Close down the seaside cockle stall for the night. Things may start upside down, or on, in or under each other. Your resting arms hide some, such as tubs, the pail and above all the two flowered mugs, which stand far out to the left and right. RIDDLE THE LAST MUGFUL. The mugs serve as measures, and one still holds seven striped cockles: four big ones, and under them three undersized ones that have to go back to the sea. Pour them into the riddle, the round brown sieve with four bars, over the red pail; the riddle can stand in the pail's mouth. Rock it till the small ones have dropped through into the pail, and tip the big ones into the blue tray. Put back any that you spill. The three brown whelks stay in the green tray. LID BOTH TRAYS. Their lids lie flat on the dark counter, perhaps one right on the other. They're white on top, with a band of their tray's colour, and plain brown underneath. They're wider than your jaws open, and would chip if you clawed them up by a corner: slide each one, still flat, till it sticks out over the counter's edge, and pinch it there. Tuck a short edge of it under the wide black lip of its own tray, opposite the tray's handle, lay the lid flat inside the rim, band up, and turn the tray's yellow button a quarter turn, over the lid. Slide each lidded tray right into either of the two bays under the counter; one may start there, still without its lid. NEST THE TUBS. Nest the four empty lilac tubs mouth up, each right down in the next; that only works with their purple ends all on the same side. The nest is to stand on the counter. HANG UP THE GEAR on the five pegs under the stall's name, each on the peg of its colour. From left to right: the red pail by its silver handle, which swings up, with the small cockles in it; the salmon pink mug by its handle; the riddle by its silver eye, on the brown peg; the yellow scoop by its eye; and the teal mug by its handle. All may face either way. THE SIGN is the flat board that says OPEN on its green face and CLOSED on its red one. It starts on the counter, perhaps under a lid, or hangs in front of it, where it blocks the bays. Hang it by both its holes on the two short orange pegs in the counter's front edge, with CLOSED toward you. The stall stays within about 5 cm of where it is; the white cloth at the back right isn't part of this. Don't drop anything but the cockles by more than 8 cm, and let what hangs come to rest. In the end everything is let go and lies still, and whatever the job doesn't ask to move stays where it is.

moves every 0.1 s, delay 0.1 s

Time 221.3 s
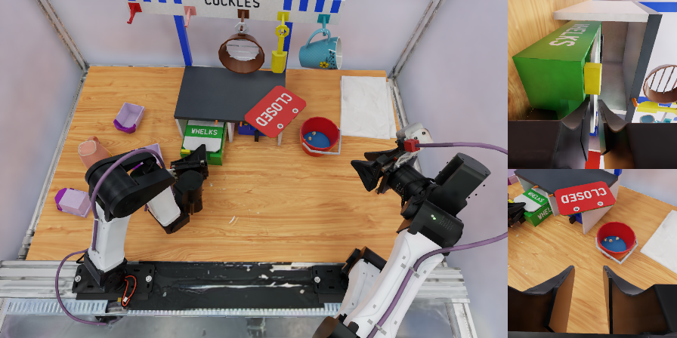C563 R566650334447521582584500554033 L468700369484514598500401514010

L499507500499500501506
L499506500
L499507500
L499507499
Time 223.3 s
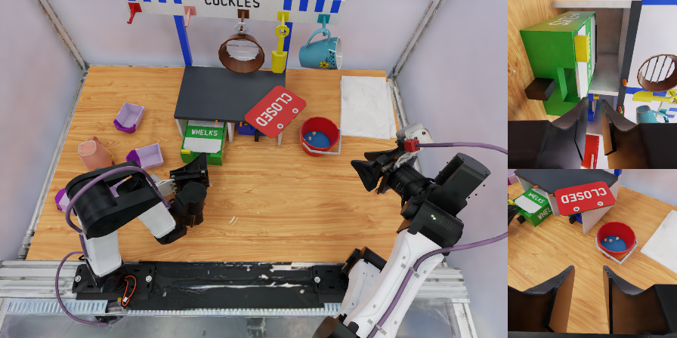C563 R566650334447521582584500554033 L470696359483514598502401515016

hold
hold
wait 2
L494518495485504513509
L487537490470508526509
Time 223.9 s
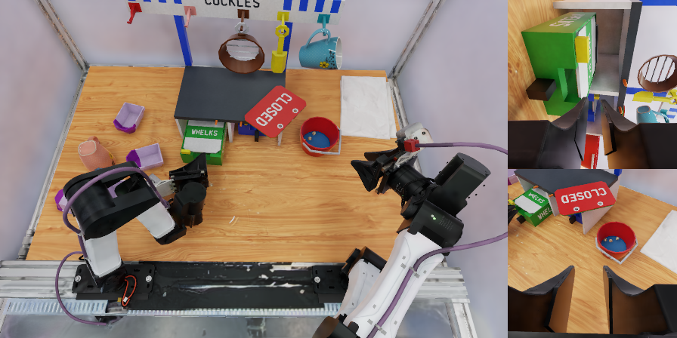C563 R566650334447521582584500554033 L470696358483515597502401516018

L482533487458510530507
L477528485451510530500
L480517486447508526500
L480507485444507522500
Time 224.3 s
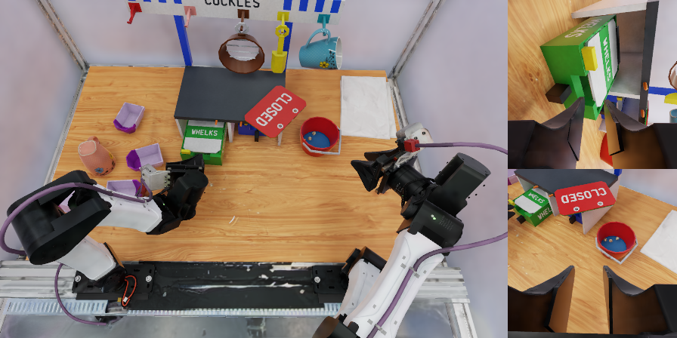C563 R566650334447521582584500554033 L467697358484536592521410539025

L479498484441504518500
L478492482438501514500
L477490479436498511500
L477491475435495509500
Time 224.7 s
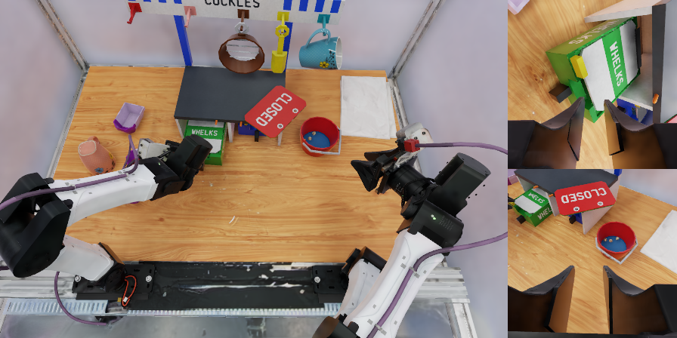C563 R566650334447521582584500554033 L465691361481565574530433567025

L479498474434492507500
L481501472436490504500
L485506481447489501500
L488510488457489499500
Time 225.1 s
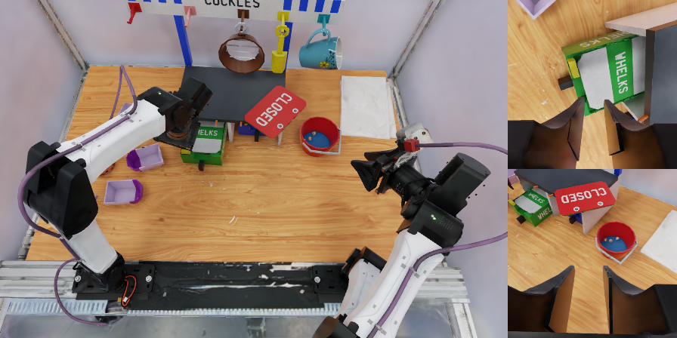C563 R566650334447521582584500554033 L462685366475591534524472593025

L489519490472493499500
L490526494483496500500
L492522491490498500500
L496516493493499500500
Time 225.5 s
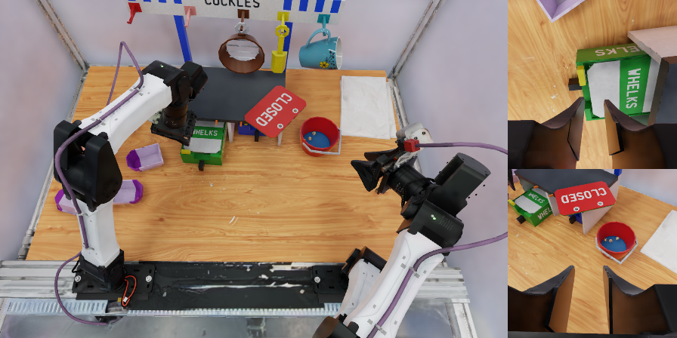C563 R566650334447521582584500554033 L459689367474596510516494598025

L499511496495500499500
L499510497496500499500
L499510497496500500500
L499508497496500500500
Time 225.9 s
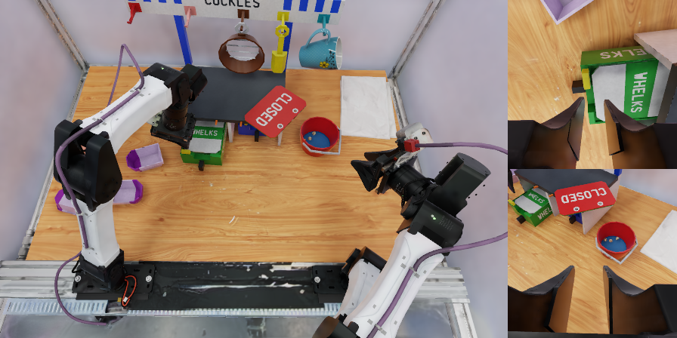C563 R566650334447521582584500554033 L459690366475596508516496599025

L499507498496500500500
L499506498497500500500
L499505498
hold
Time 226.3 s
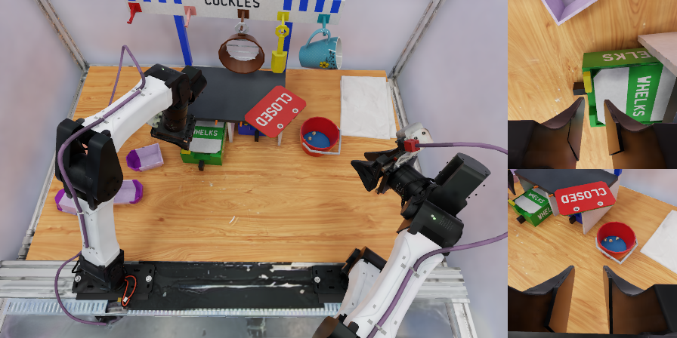C563 R566650334447521582584500554033 L459692366475597506515498599025

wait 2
L499505500500495500500
L499510501501490499500
L497516501501490499500
L496519503501491499500
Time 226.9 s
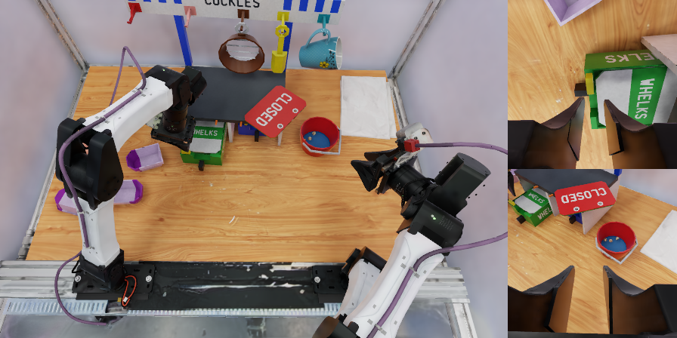C563 R566650334447521582584500554033 L458693365475597504514499599025

L496517503501493500500
L496513503501495500500
L498509503502496500500
L499505503502497500500
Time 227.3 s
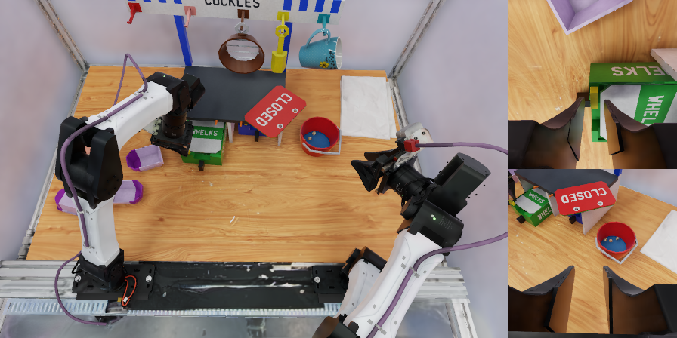C563 R566650334447521582584500554033 L456698364474597501509501600025

L500502505502497499500
L501500505502497499500
L501500504502497499500
L501500504502497500500
L501500504502498500475
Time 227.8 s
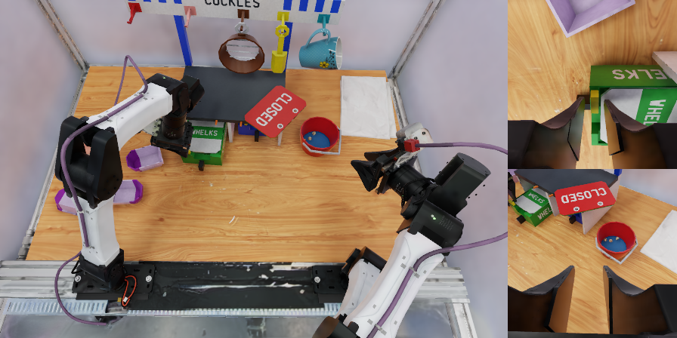C563 R566650334447521582584500554033 L456699364474597501508501600025

L501500503502498500475
L500500502501499500484
L500500502501499500492
L500500502501500500492
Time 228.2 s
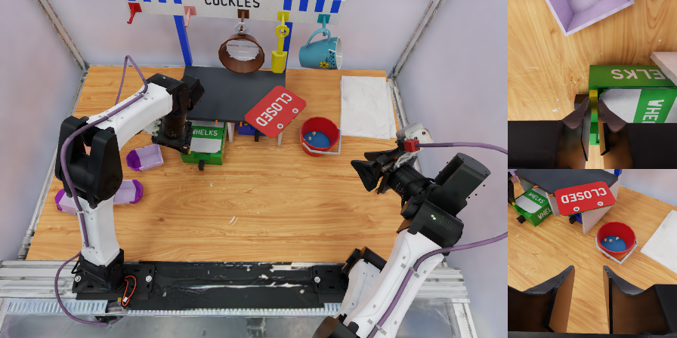C563 R566650334447521582584500554033 L456699364475597502507500600009

L500500502501500500492
L501500504501511500492
L502500507502521500492
L502500508502533501492
L502500508502541501492
L503500508502545501492
L503500507502547501492
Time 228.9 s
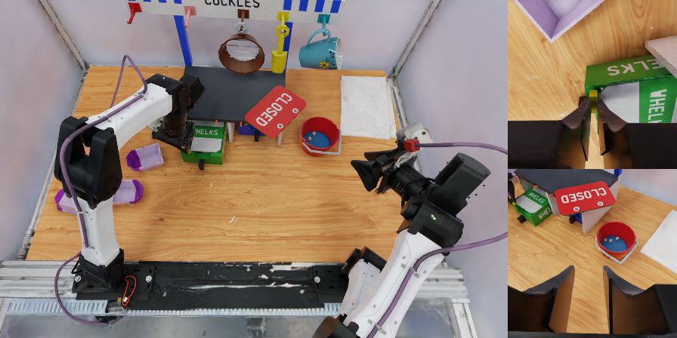C563 R566650334447521582584500554033 L457699365476597508530500595009

L504500507502547501492
L505500507502548500492
L505500506502548500492
L506500505502548500492
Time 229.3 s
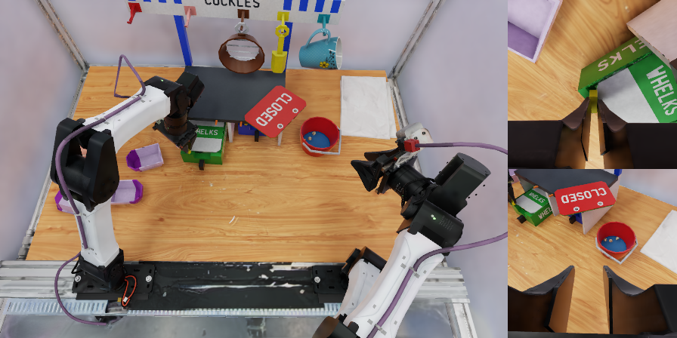C563 R566650334447521582584500554033 L457699367481597517565500576009

L506500505502548500492
L507500504502548500492
L507500503502548500492
L507500502501548500492
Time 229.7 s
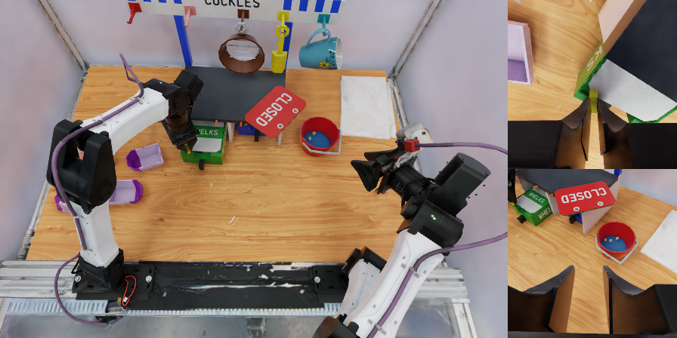C563 R566650334447521582584500554033 L459699368489597523589500545009

L507500501501546500492
L507500500501545500492
L506500499502536500492
L504500499501529500492
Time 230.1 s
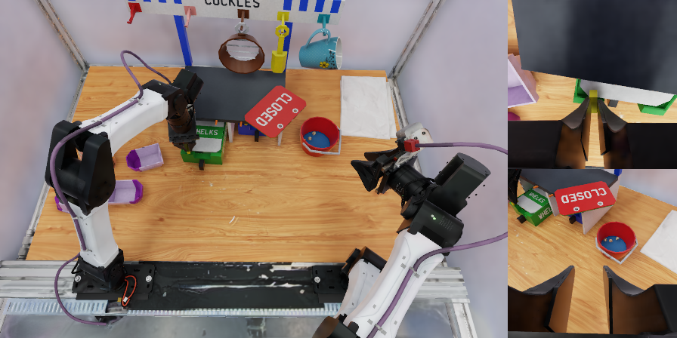C563 R566650334447521582584500554033 L460699368498597525600500509009

L503500499501520500492
L502500499501514500492
L502500499501509500492
L502500499501507500492
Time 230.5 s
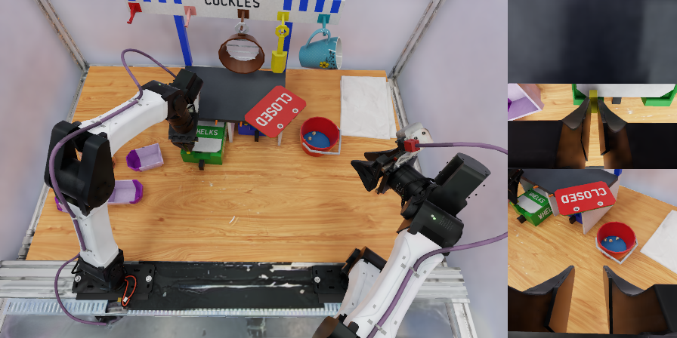C563 R566650334447521582584500554033 L460699368502597525600500493009

L502500499501506500492
L502500499501506500492
L501500499501505500492
L501500499501505500492
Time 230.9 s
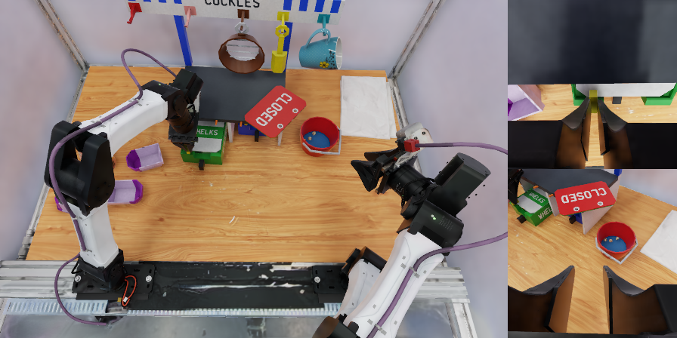C563 R566650334447521582584500554033 L460699368502597525600500492009

L501500499501505500516
L501500499501504500516
L501500499501504500514
L503497500501503499500
L503497500
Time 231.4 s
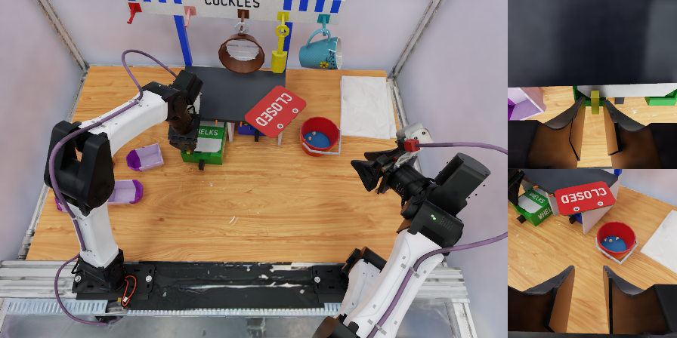C563 R566650334447521582584500554033 L460700368502597525599501489023

L503497500
L502497500
L502498500
L501497501
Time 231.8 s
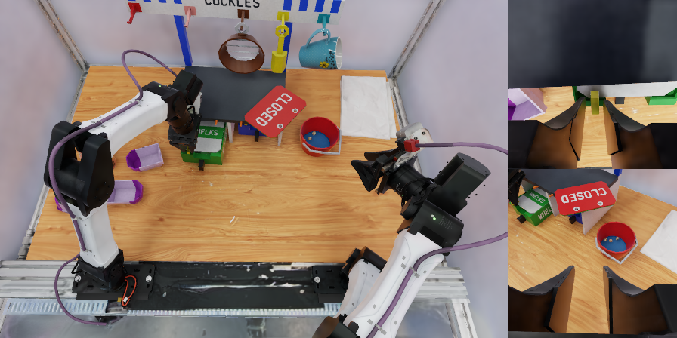C563 R566650334447521582584500554033 L460700368503597525599500488023

L500488495500499500500
L499479489498499501500
L500471494501499500500
L502464501505498499500
L507464511519497496511
L510468517530495495511
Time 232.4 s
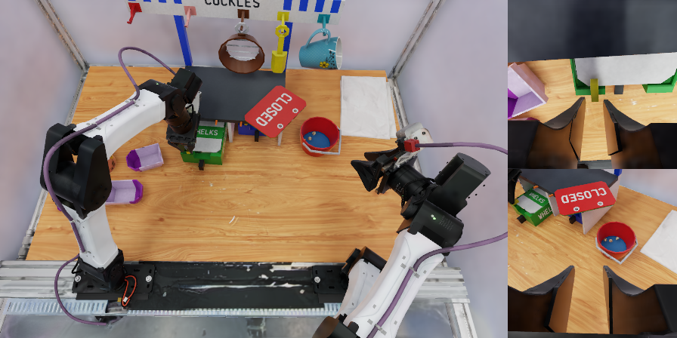C563 R566650334447521582584500554033 L460696366504597525599500487024

L511475511541493493508
L513479510548490492500
L516486510553489489500
L519485514557487486500
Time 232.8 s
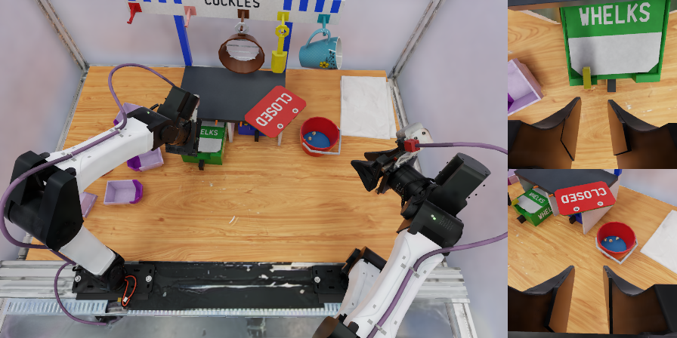C563 R566650334447521582584500554033 L462693361507585553599500487033

L522493513557487484500
L522496510555487482500
L520506513546491486500
L516516515538493490500
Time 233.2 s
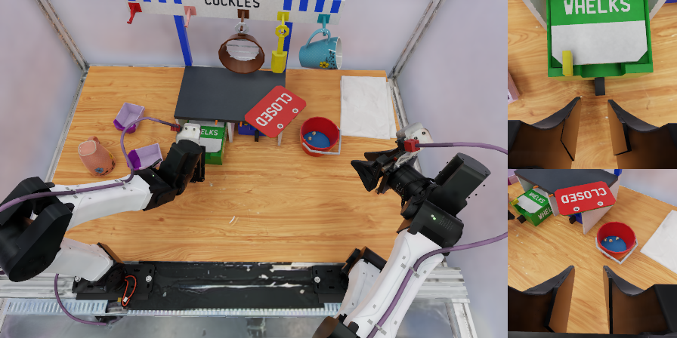C563 R566650334447521582584500554033 L467701356511556582599499487033

L510516525526495495500
L505509535517496498500
L506485549519496495500
L504479554519495495500
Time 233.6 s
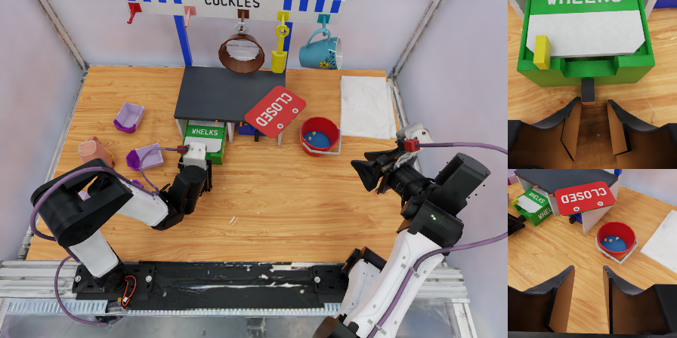C563 R566650334447521582584500554033 L470711359511539591599500488033

L508480554520497495500
L511481553520498495500
L509484552519499496500
L507488551518499497500
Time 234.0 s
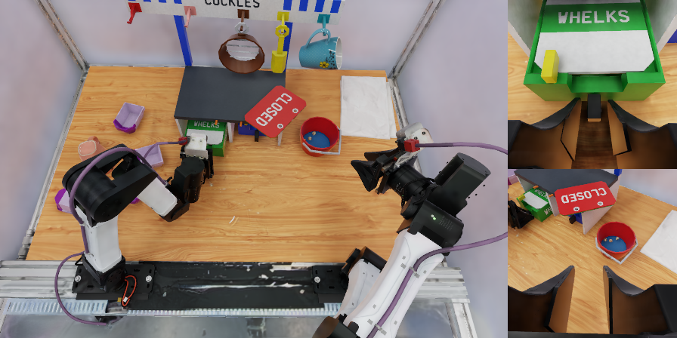C563 R566650334447521582584500554033 L470710372509527596600501491033

L506491549514499498500
L504495546509499499500
L503496539505499499500
L502497533503499499500
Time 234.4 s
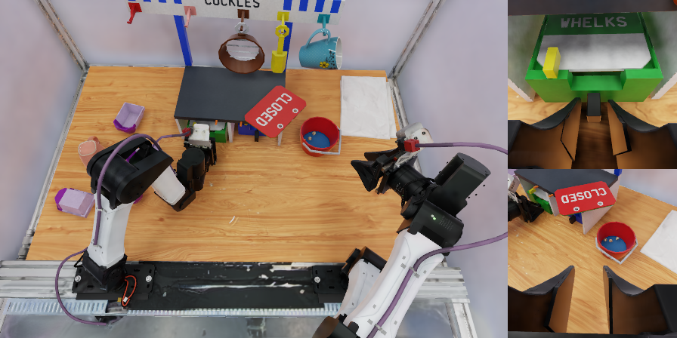C563 R566650334447521582584500554033 L471710384508517598600501491033

L501498526502499499500
L501499523502498499500
L500500517
L500501514
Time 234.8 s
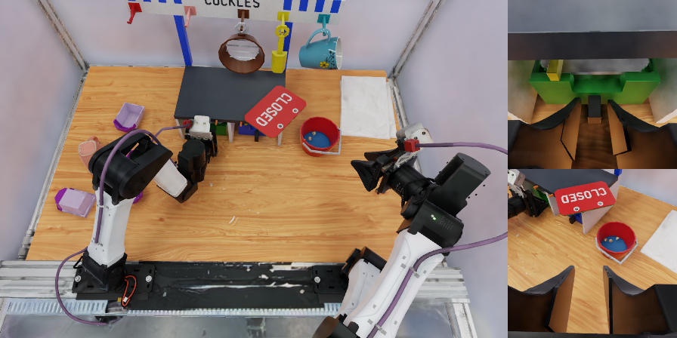C563 R566650334447521582584500554033 L471709390508515599600500492033

L499501510
L499501510
L499501510
L499501510
L498501508
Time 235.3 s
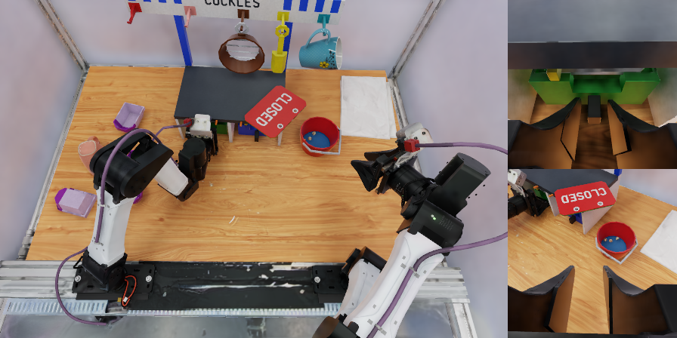C563 R566650334447521582584500554033 L472709391508515599600500492033

L498501506
L498501506
L498500506
R501496512501507509490 L498497496
R502493524503514517490 L498495487502498499500
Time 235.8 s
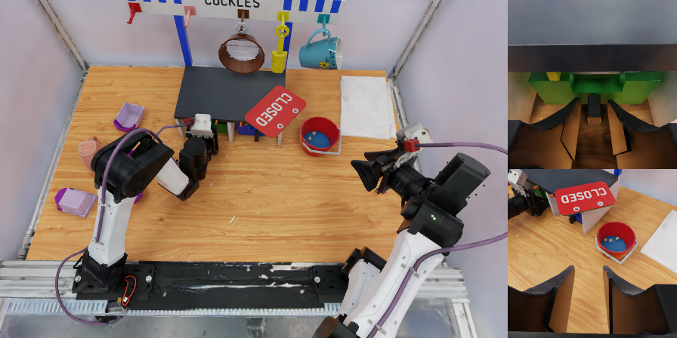C563 R566650334448521583584501554032 L472709391508514599600500492033

R496499532502519530493 L496494475
R493500537502522538500 L495493464
R491500539501524544500 L498491463501500499500
R492499540502525547500 L502489467501501499500
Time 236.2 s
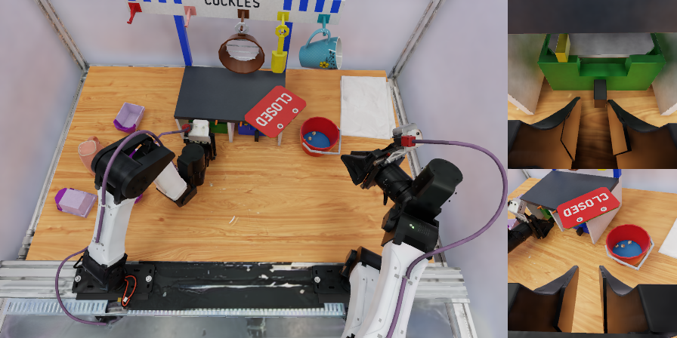C563 R561656340451513586586525545024 L470710386506515599600501493033

R493494538504525548500 L495485472499504500500
R494491538506525549500 L487480473498506500500
R495490537506525551500 L477471466496510501500
R495488536507524552500 L472466461495513502500
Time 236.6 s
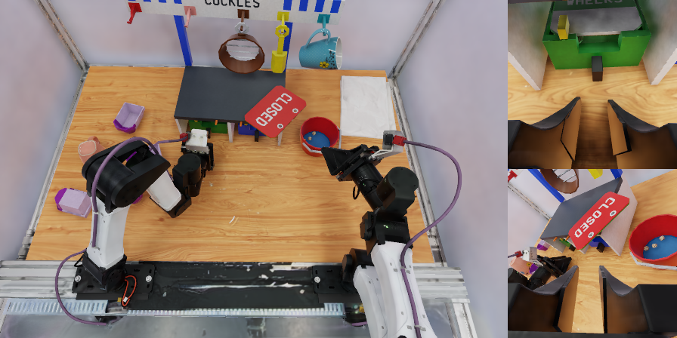C563 R552664349461503592572563528024 L469708377511518598599503488033

R496489534506524553500 L466467455492515503500
R497489533506524553500 L467473451489517504500
R495493532504523552500 L469480447487518504500
R493497531503522550500 L471487443485520505500
